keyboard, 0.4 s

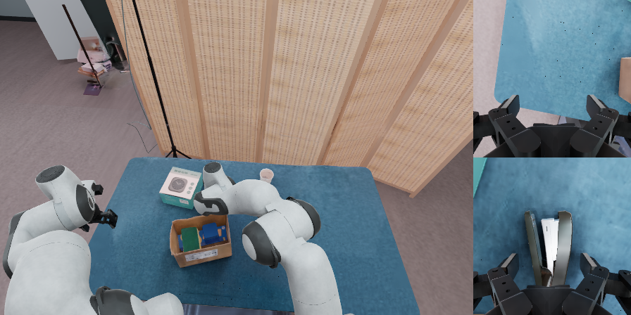R -87 1100 611, 0 100 -1, 97 1 23, 76. L -487 852 389, 0 100 0, 99 0 15, 85. Camera 1129, 1 76 65, 100 -1 0

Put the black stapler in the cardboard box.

R> d1 r1 s2 x40
